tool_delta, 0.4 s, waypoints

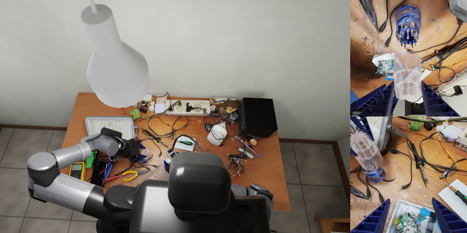R -30 1132 307, -53 60 60, 75 0 66, 69. L -162 1104 323, 47 88 11, -23 0 97, 43. Camera 1246, 0 90 44, 100 0 0

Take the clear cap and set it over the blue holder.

R500500499499499501501 L513501492499498500487
